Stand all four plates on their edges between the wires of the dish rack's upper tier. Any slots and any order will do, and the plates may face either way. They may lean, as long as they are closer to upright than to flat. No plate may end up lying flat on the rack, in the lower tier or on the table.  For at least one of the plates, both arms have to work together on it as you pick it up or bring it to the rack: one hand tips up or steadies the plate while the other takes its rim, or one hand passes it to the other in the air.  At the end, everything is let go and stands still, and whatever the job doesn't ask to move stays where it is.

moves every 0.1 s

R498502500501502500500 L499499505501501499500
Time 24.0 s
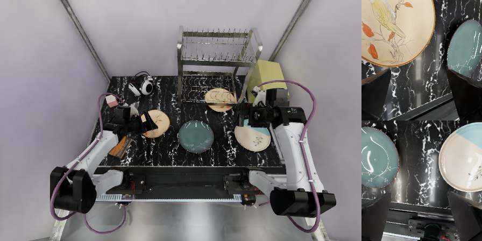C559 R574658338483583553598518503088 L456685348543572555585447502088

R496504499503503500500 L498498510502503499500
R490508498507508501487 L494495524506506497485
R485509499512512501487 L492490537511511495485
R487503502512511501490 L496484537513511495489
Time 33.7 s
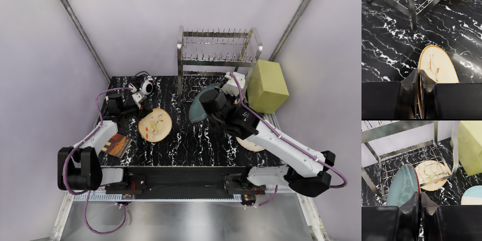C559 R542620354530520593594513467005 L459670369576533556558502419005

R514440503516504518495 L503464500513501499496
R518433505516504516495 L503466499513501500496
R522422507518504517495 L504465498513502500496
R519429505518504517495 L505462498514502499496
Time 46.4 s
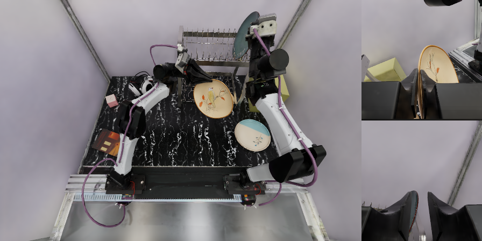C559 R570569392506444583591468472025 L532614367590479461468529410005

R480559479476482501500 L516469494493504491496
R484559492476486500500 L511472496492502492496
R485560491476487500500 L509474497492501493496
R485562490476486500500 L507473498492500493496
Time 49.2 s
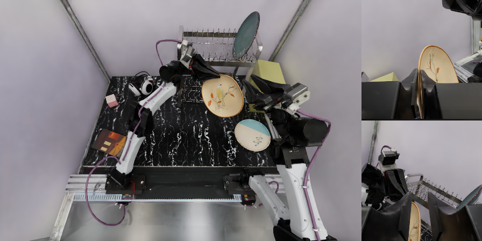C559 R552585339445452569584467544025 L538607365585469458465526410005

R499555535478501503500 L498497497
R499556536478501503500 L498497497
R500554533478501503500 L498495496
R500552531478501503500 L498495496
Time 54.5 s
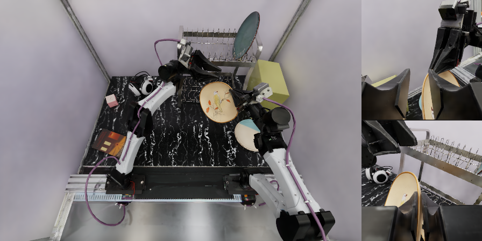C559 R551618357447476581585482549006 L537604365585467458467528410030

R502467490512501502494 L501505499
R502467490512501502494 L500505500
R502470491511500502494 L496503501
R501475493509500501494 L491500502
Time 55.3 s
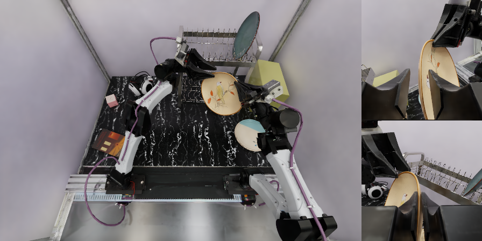C559 R552602354449462577586475545006 L532606369587469463469523408030

R506473524494508498494 L458484497497488508507
R507477528492509498494 L456477491500487506507
R508486528491509497494 L461481491501488505505
R513491529491512497494 L461492495499487507500
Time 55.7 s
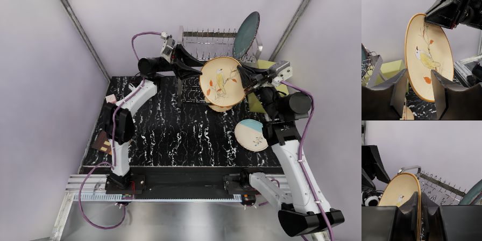C559 R551586357449460576586473543006 L519600368593472477481517403038

R516495531491514497494 L460502497497486509500
R513501529490512498494 L464506499496487509500
R509506525490509498494 L460506498496486508507
R507511522490507498494 L458506496497485508507
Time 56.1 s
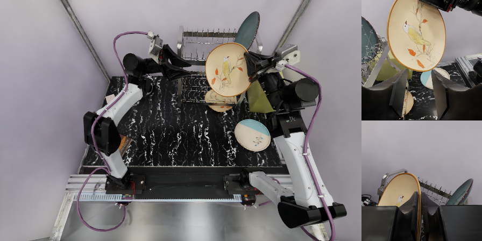C559 R554579362457459581590473534006 L509600368597478490492512401039

R504513519490505498494 L462510496496486507505
R502516516490503498494 L460509496496485507500
R500519513491502498494 L459509496496484507500
R499520511492501498494 L462513498494485507500
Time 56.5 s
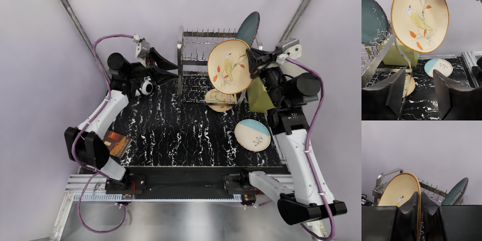C559 R556577364461461583591473531006 L495602366599485507508507401044

R498521510492500498494 L459514497494484507507
R497520510492500498494 L458516496494484507507
R497520509492500498494 L462518496494485507505
R497518509493500498494 L460517494494485507500
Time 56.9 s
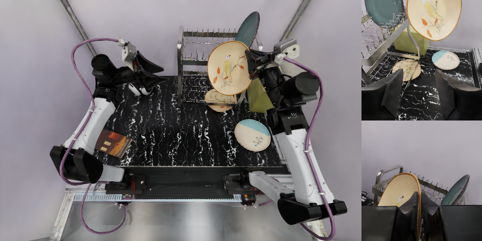C559 R556580365461464585591474531006 L482603365597491524524504403051

R498514507495500499494 L459517493494485507500
R500508504 L462519493494486507500
R500503501 L460520492494485507500
L461521490493485507500
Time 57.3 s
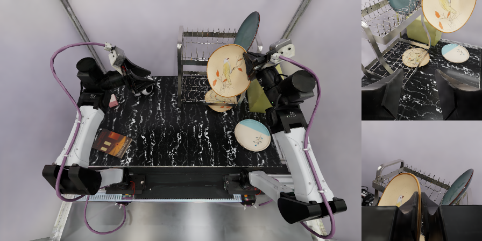C559 R556582366461468586591474532006 L469606364592498540540501408051

L463521491493487506500
L462520489494486507500
L461521489494487507500
L465521489494488506500
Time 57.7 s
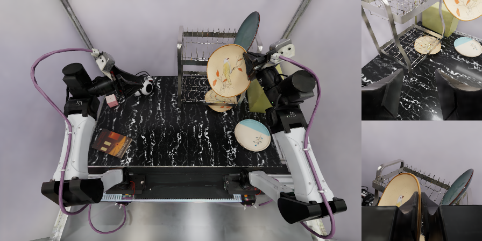C559 R556582366461468586591474532006 L456609362583506556556499417051

L463520488494488506500
L466519487494488506500
L467518487494489506500
L480512490497494504500
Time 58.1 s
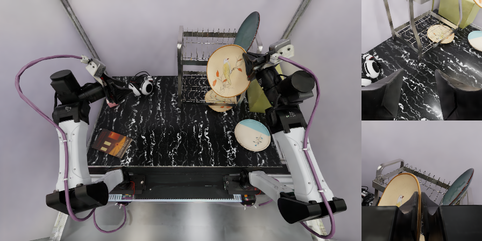C559 R556583366461468586591474532006 L445615359573514567568497427051

R500498499 L485508490498496504500
R500498498 L487504491500497504500
R500498498 L485502492500496504500
L487498492501496503500
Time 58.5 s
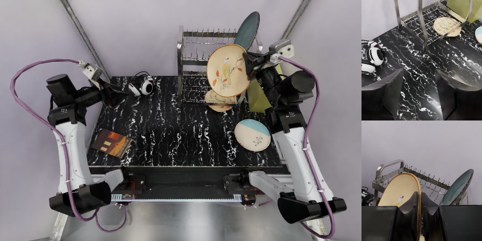C559 R556583366461468586591474532006 L439618358567520571573495432051

L491496493502498503500
L495493494503500503500
L496492494504500503500
L495491494504500503500
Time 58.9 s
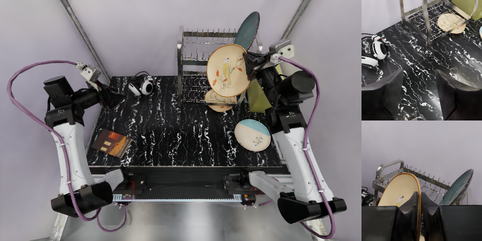C559 R556583366461467586591474532006 L437620357564522573576495435051

L494493495504499502500
L493493495504499502500
L497491496504501502500
L500492496504502502500
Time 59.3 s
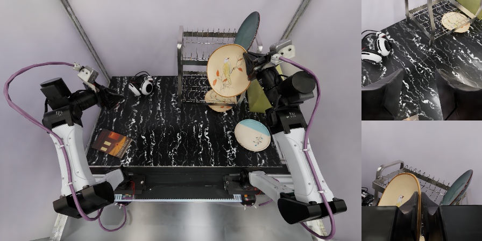C559 R556582366461467586591474532006 L434620356561523575578496438051

L502492497504503501500
L502491498504503501500
L502490498504503501500
L502490498504503501500
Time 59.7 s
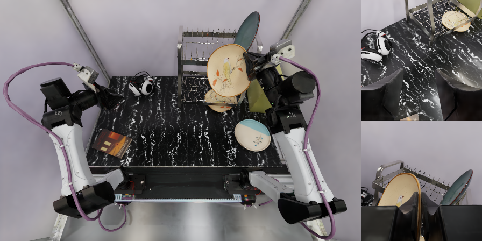C559 R556582366461467586591474532006 L434620356561524576578497438051

L503491499504503501500
L503494499503503500500
L503497499502503499500
L503498499
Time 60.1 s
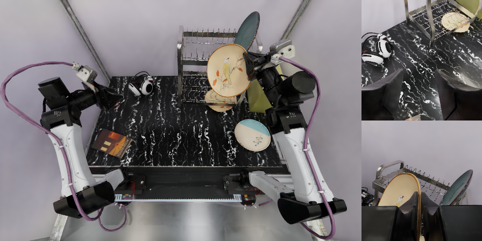C559 R556582366461467586591474532006 L434618355562522575577498436051

L502498500
hold
hold
hold
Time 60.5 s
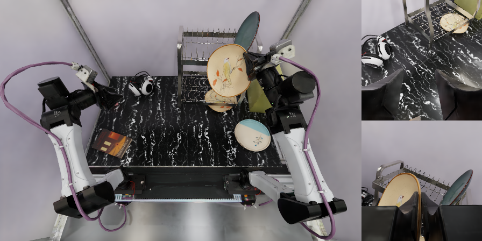C559 R556582366461467586591474532006 L435617355563521574576499435051

hold
hold
L500502500
L500503500
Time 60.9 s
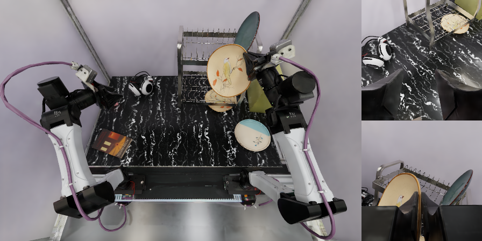C559 R556582366461467586591474532006 L435617355563521575576500435051

L500503500
R501495504500501499494 L500503500
R501490508501502499494 L500503500
R503473518503506499494 L500503500
R506456526505510499494 L500502500
R509438534509515498494
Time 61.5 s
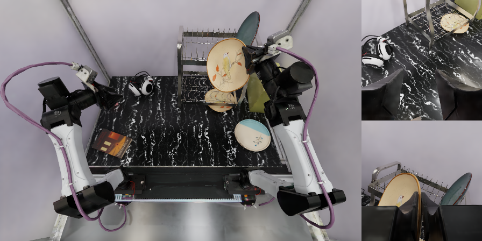C559 R555578372463467587592473529006 L435618355563521575576500435051

R513430536511518498494
R515435539512520497494
R516443542510521496494
R516460543509521495494
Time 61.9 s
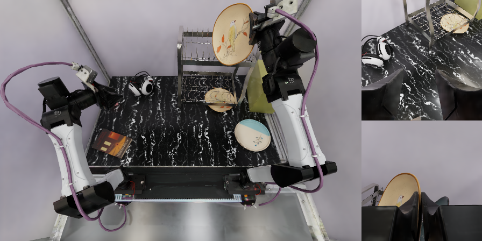C559 R557558385476458587594469511006 L435618355563521575576499435051

R515471543507520495494
R512482531505515496494
R511484531506515495494
R510483530508515495494
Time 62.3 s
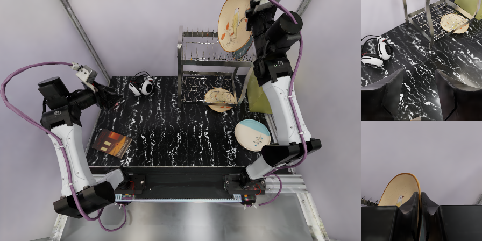C559 R560557399488457589593464496006 L435618355563521575576499435051

R508480524509513495494
R507485528510514495494
R507490530511515494494
R507487523511514495494
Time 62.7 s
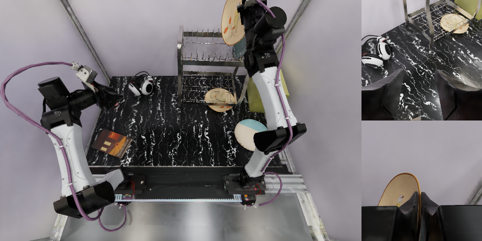C559 R561559412497455589590460483006 L435618355563521575576499435051

R506491522512515494494
R506493518511514494494
R505488511512513495494
R505488506512512496494
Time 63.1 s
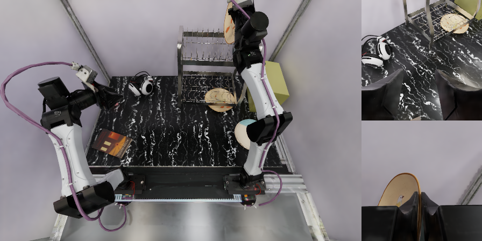C559 R562565421505453588585456471006 L435618355563521575576499435051

R503487500511511496494
R503486496511509496494
R502486495510508496494
R501489497508506497494
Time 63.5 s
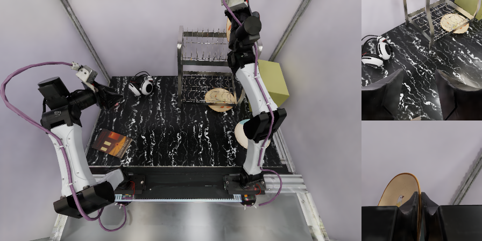C559 R563565423514448584580456460006 L435618355563521575576499436051

R500494500506505497494
R498498502504504496494
R497500502503503496494
R496500500503503496494
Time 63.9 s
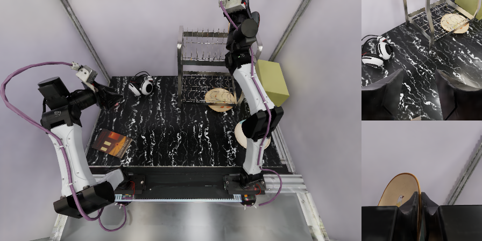C559 R564567425517447583578456455006 L435618355563521575577499436051

R496500500503503496494
R495500501503502496494
R495501502501501496494
R495502503501499496494
